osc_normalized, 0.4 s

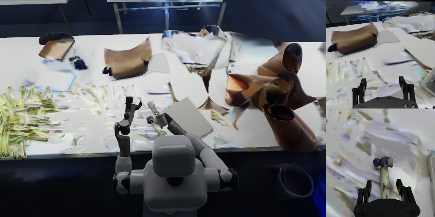R 520 116 75, 49 28 -83, 47 -88 -2, 56. L 572 231 245, 95 -14 -29, -15 -99 0, 72. Camera -177 43 1282, 55 -1 -83, -2 -100 -1

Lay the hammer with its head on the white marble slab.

[0.010, 0.012, -0.041, -0.018, 0.001, 0.013, -0.56, 0.000, 0.000, 0.000, 0.000, 0.000, 0.000, -1.00]
